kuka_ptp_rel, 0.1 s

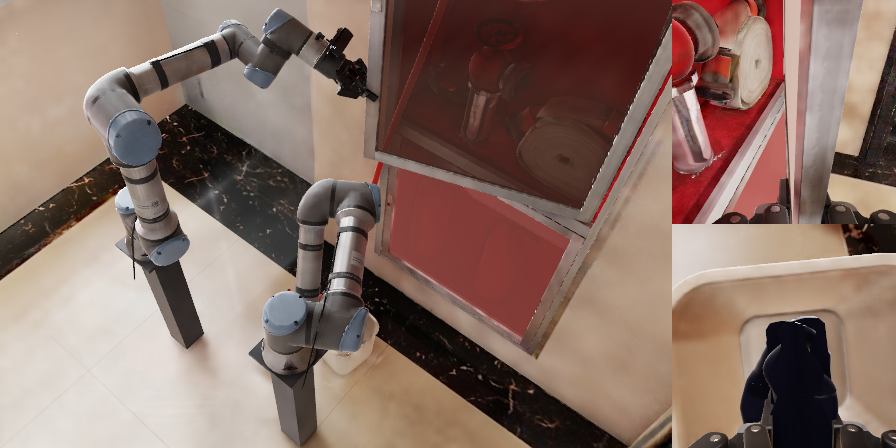R joints -58 -180 -125 40 95 -43, 329 -216 208, 3 11 -99, 97 -26 0, 36. L joints -102 -91 -91 -45 39 40, 506 -167 1139, 26 -84 -47, -96 -29 0, 19. Camera -538 -906 2253, 47 39 -79, 64 -77 0

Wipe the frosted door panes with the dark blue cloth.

R: PTP_REL {A1 0.00, A2 0.32, A3 -0.32, A4 0.00, A5 0.00, A6 0.00}
R: GRIP(0.0)
L: PTP_REL {A1 0.42, A2 -0.70, A3 0.96, A4 -1.27, A5 -0.63, A6 1.33}
L: GRIP(18.9)
